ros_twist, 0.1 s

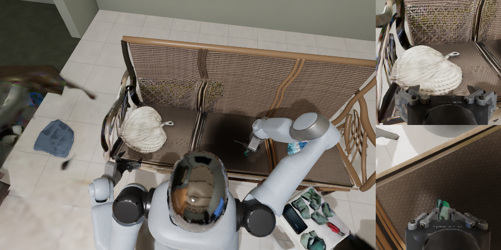R 439 -311 41, 0 0 -100, 42 91 0, 18. L 303 333 153, 79 -20 -57, -23 -97 2, 102. Camera -124 23 1285, 49 3 -87, 10 -99 2

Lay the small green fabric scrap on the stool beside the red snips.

right_twist: {linear: {x: -0.049, y: -0.055, z: 0.250}, angular: {x: 0.00, y: 0.00, z: -0.32}}
right_gripper: {position: 0.000}
left_twist: {linear: {x: 0.000, y: 0.000, z: 0.000}, angular: {x: 0.00, y: 0.00, z: 0.00}}
left_gripper: {position: 0.102}
